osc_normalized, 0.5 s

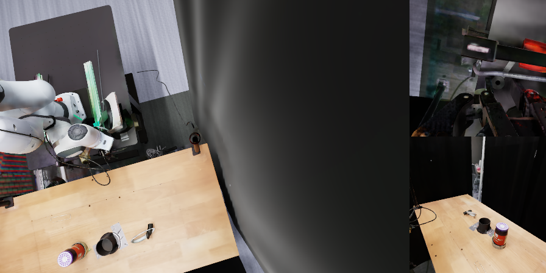R 164 183 5, 0 -3 -100, -97 -25 1, 28. Camera 452 654 1256, -18 4 -98, 21 98 0

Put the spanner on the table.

[0.001, -0.001, -0.010, 0.000, 0.000, 0.000, 0.36]
